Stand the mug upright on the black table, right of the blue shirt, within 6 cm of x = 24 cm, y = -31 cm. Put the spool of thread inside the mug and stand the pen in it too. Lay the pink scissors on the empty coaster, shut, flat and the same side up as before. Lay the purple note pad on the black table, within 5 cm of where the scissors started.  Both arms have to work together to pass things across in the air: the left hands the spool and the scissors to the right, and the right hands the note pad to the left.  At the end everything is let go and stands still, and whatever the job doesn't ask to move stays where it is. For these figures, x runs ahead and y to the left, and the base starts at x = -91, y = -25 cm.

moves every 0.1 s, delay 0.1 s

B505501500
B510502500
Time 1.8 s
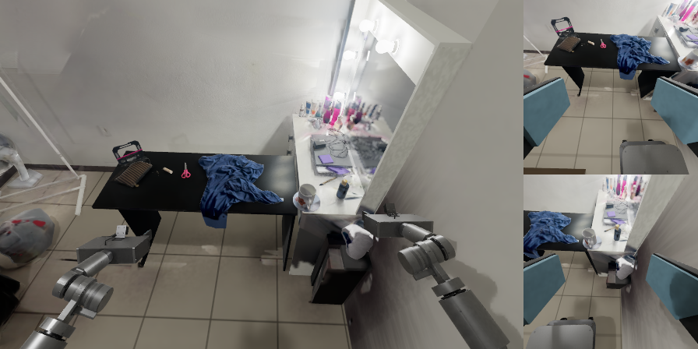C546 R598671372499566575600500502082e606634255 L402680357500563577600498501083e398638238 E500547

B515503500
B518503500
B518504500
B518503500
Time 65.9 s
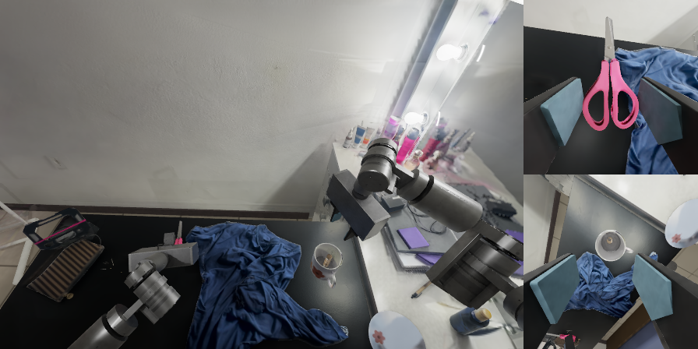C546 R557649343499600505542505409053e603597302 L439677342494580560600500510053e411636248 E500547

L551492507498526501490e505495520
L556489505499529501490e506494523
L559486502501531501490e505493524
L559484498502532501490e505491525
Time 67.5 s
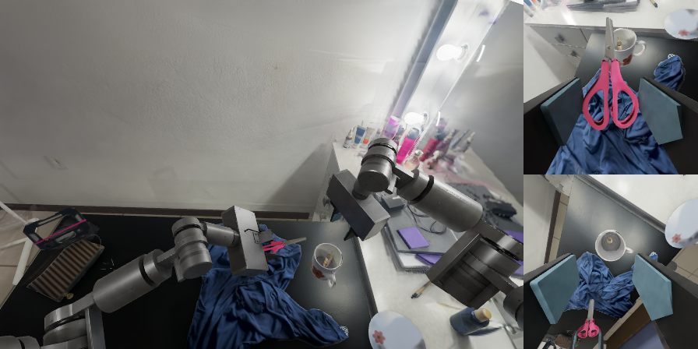C546 R557649343499600505542505409053e603597302 L508658334558576529525517405053e418623277 E500547

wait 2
R492501499e495500501
R471503497502504501500e483501501
R448504494505508503500e470503500
R433503490506508505500e462503499
R430502485505508506500e460501497
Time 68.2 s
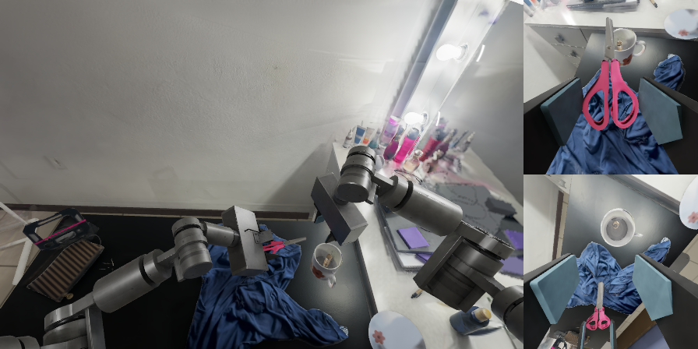C546 R541650341496599510533510406053e594598302 L508658334558576529525517405053e418623277 E500547

R439500484504506506500e465500496
R461499489503503504500e478500497
R486500495e491500499
R498500499
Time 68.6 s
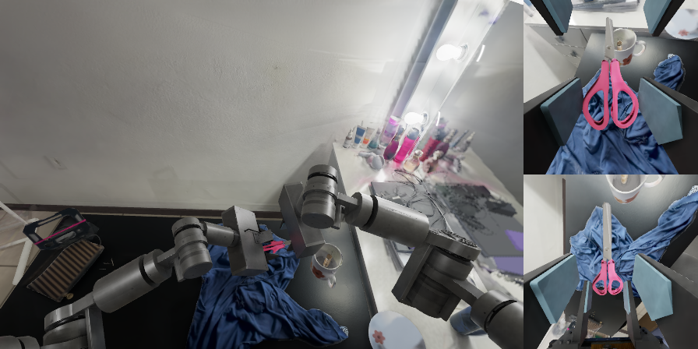C546 R520650336490598516525518405053e582598300 L508658334558576529525517405053e418623277 E500547

hold
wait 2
R498511501e498503498
R496531503e496510492
R497534503e496511491
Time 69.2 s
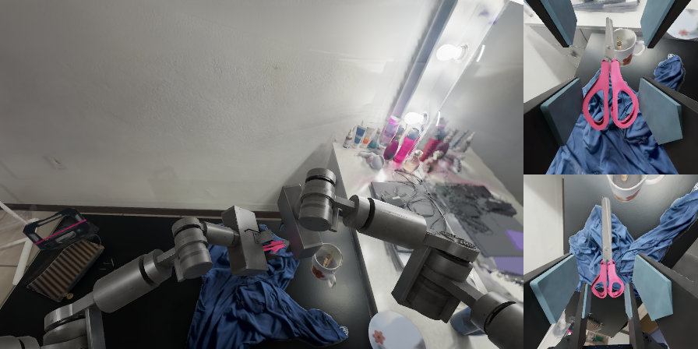C546 R519654336490598516525518405053e582599299 L508658334558576529525517405053e418623277 E500547

R499516500e497505496
R500503500
hold
hold
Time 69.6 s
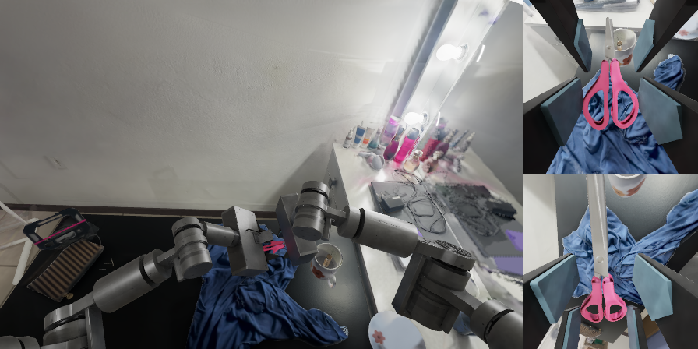C546 R519661336490598515525517405053e581602297 L508658334558576529525517405053e418623277 E500547

hold
R499498501
R497497503499501500500
R498498502499501500460
R499499500500500500460
R500500500500500500462
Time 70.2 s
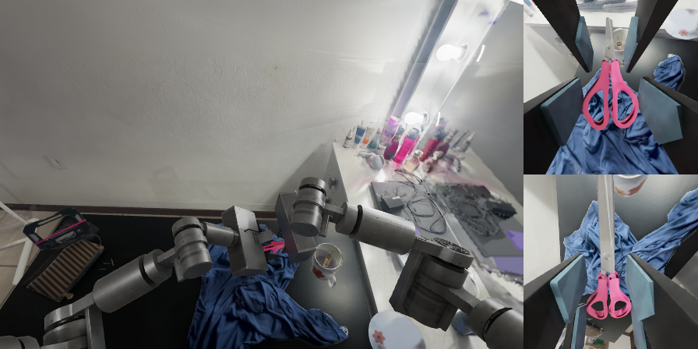C546 R518660337490598515524517404030e580601298 L508658334558576529525517405053e418623277 E500547

R500500500500500500477
R500500500500500500477
R500500500500500500477
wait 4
L500501500500500500530
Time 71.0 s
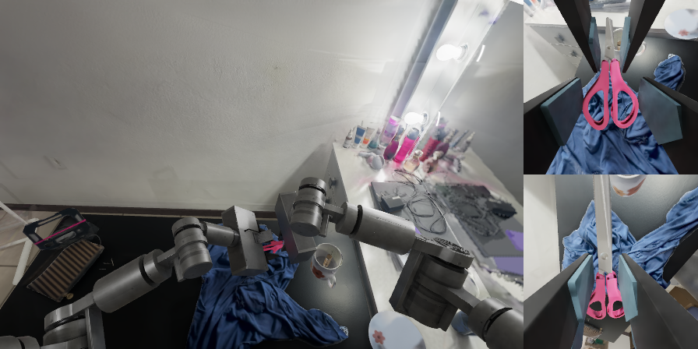C546 R518660337490598514524516404023e580601298 L508658334558576529525517405053e418623277 E500547

L500501500500500500530
L500500501500500500522
hold
hold
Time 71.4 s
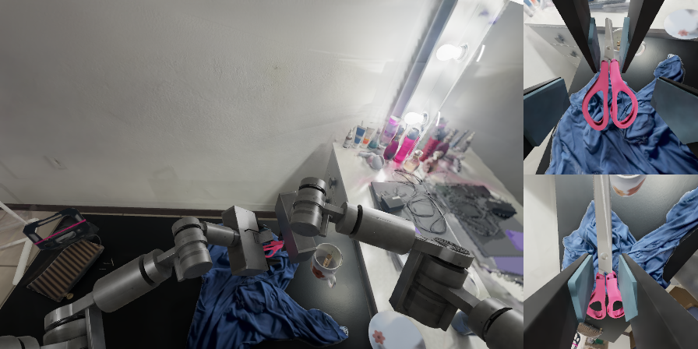C546 R518660337490598514524516404023e580601298 L509658334558576529524517405082e418623277 E500547

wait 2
L487480494
L474460488
L485475493
L498495499
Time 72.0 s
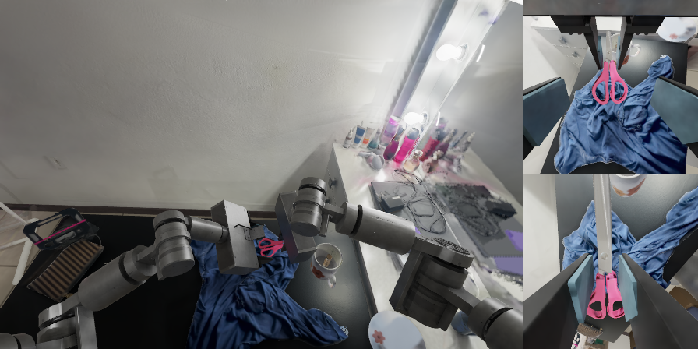C546 R518660337490598514524516404023e580601298 L503648331558576529524517405082e415623278 E500547

hold
hold
R502503498499501501490e503504498
R509511491497503502490e511513493
R519520482495506504490e521525484
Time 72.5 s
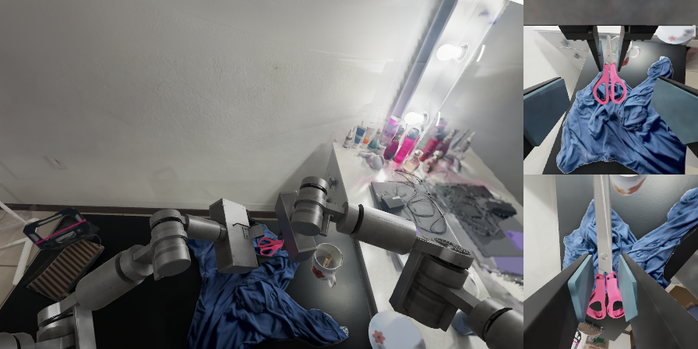C546 R519661336489598514523516404023e582603297 L503647331559576529524518405082e415623279 E500547

R529527474492510506490e531535474
R540532467491513506490e538540464
R551533462491516506490e544541454
R562533457492518504490e548538444
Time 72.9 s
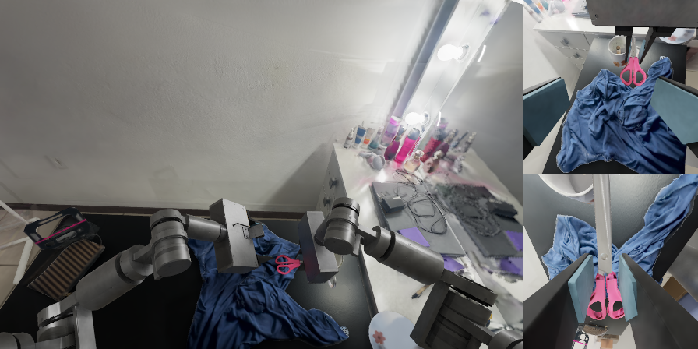C546 R533672325482598505506507400023e595616284 L503647331559576529524518405082e415623279 E500547

R572530454493520502490e550532435
R578524452494521499490e549522432
R581517452496520496490e546512432
R580509453497518495490e542503434
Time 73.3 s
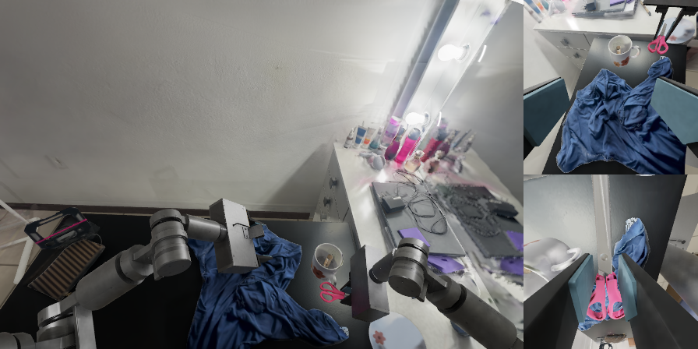C546 R565683306482598502475498403023e616628258 L503647331559576529524518405082e415623279 E500547

R574502457498516494490e537496442
R562497464499512493490e530491453
R546495473499508494490e521491466
R527496484500505496490e512494480
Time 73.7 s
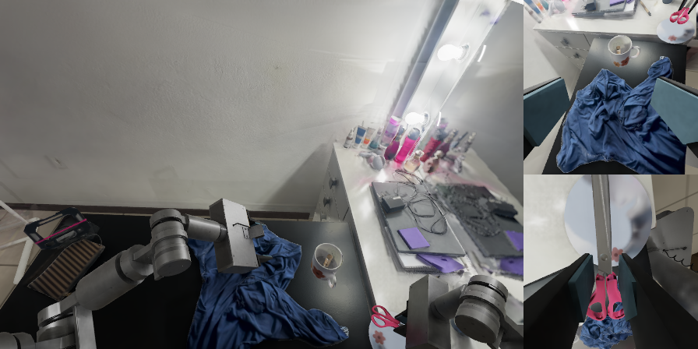C546 R594683290492600503455499411023e631627236 L503647331559576529524518405082e415623279 E500547

R509499494e504498492
R502501498
hold
hold
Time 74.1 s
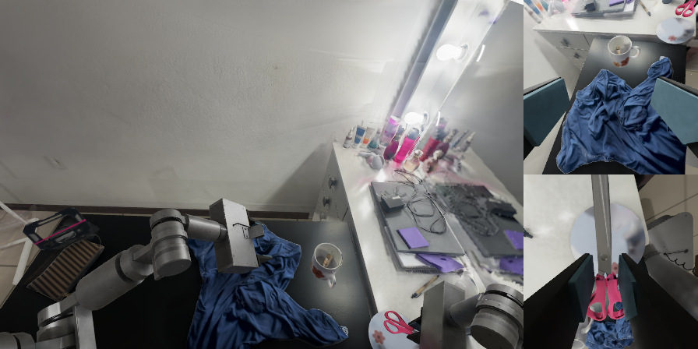C546 R599682287494600504452500412023e633626231 L503647331559576529524518405082e415623279 E500547

hold
R498511501e498501498
R496537501499500501490e495502493
R497555496e493503488
R500545493e494502489
R500518494e497501495
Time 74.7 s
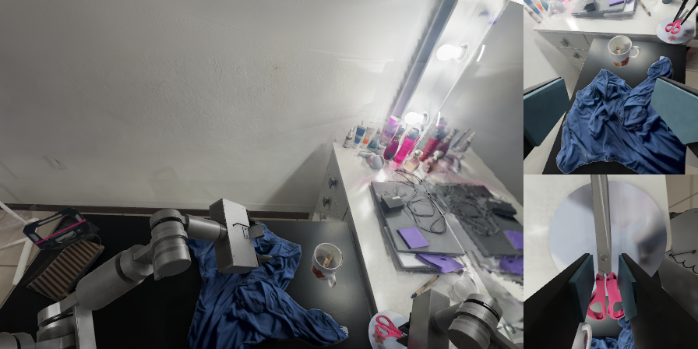C546 R598698287493600503452500412023e631626229 L503647331559576529524518405082e415623279 E500547

R499502499
R500500500
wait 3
R500501500501499500490
R500503500
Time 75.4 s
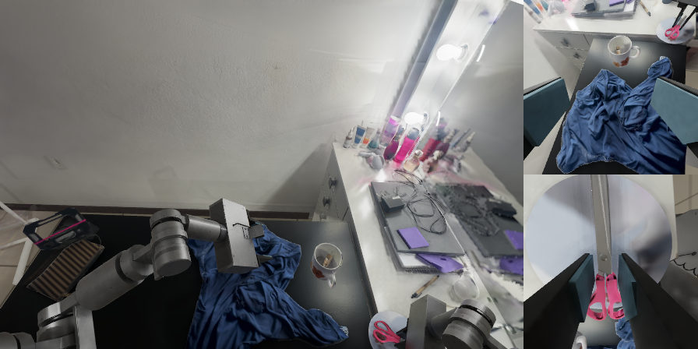C546 R598701286493600503452500412022e631627227 L503647331559576529524518405082e415623279 E500547

R499503500
R499502500
R500502500
R500502500
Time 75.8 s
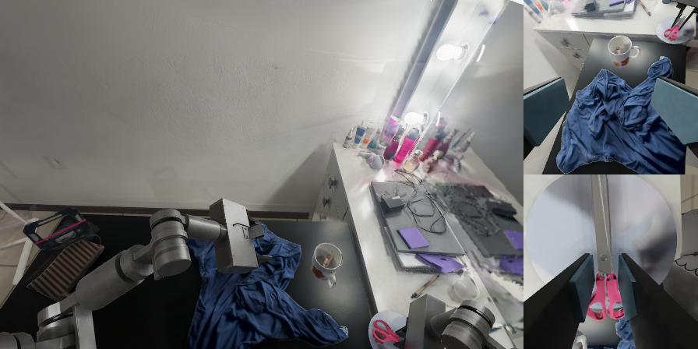C546 R598702286493600504452500412022e631627227 L503647331559576529524518405082e415623279 E500547

R500502500
R500502500
R500502500
R500502500
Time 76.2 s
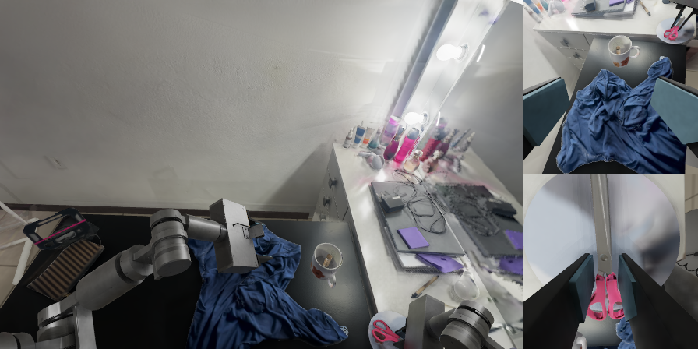C546 R598702287493600504452500412022e631627227 L503647331559576529524518405082e415623279 E500547

R500502500
R501502500
R500503499
R500503500
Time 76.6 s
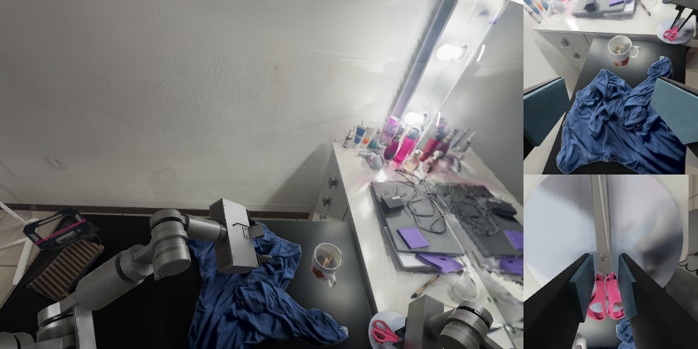C546 R598703287493600504452500412022e630627227 L503647331559576529524518405082e415623279 E500547

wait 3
R500499500
R500498500
hold
R500499500
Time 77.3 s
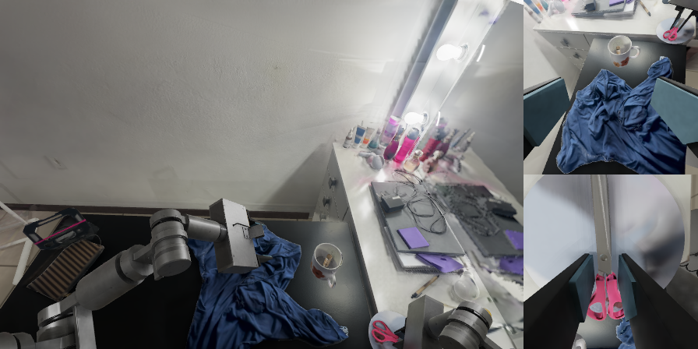C546 R598703287493600504452500412022e630627227 L503647331559576529524518405082e415623279 E500547

R500499499
R500499500500500500514
R500500500500500500514
R500500500500500500508
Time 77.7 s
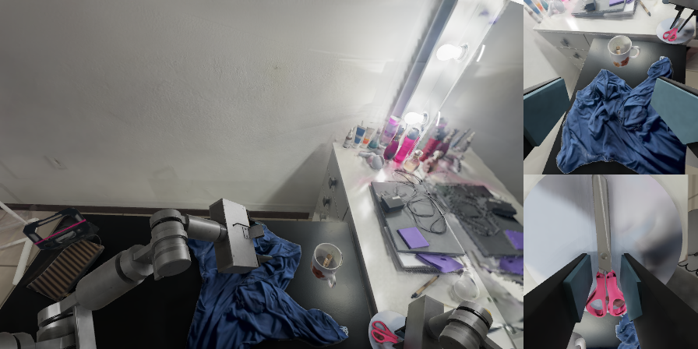C546 R598703286493600504453500412031e630627227 L503647331559576529524518405082e415623279 E500547

hold
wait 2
R500492500
R500485500
R500474500
